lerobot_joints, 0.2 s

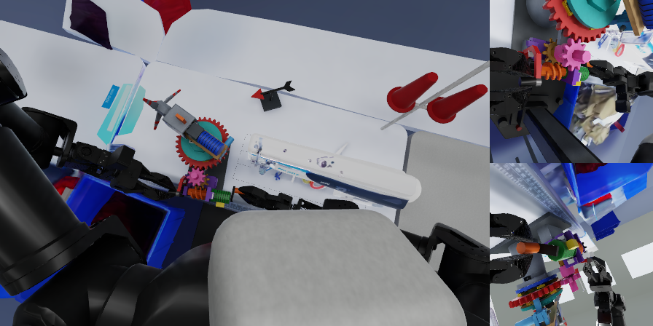R joints -40 -44 103 -96 39 -16 -28, 211 84 77, 14 98 -11, 42 4 91, 19. L joints 56 138 -39 -109 50 -60 -10, 152 289 140, -11 -74 -67, -96 -9 26, 15. Camera 149 58 863, 20 5 -98, 24 -97 0
{"right_j1.pos": -39.9, "right_j2.pos": -43.7, "right_j3.pos": 103.2, "right_j4.pos": -96.3, "right_j5.pos": 38.8, "right_j6.pos": -15.5, "right_j7.pos": -28.1, "right_grip.pos": 21, "left_j1.pos": 56.3, "left_j2.pos": 138.5, "left_j3.pos": -39.2, "left_j4.pos": -108.8, "left_j5.pos": 50.3, "left_j6.pos": -59.8, "left_j7.pos": -9.8, "left_grip.pos": 16}

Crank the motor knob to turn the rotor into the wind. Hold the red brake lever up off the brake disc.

{"right_j1.pos": -40.6, "right_j2.pos": -45.1, "right_j3.pos": 102.6, "right_j4.pos": -99.1, "right_j5.pos": 38.0, "right_j6.pos": -15.1, "right_j7.pos": -26.7, "right_grip.pos": 4, "left_j1.pos": 56.3, "left_j2.pos": 138.5, "left_j3.pos": -39.2, "left_j4.pos": -108.8, "left_j5.pos": 50.3, "left_j6.pos": -59.8, "left_j7.pos": -9.8, "left_grip.pos": 0}
